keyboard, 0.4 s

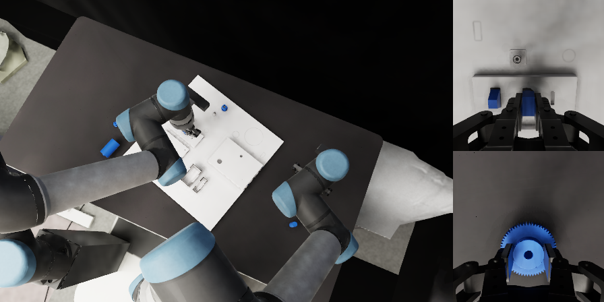R 252 1083 166, 0 100 0, 77 0 -64, 30. L -131 1087 345, 0 100 0, 77 0 -64, 12. Camera 1130, 0 97 24, 100 0 0

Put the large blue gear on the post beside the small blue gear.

R> r1 x30 L> f3 x12
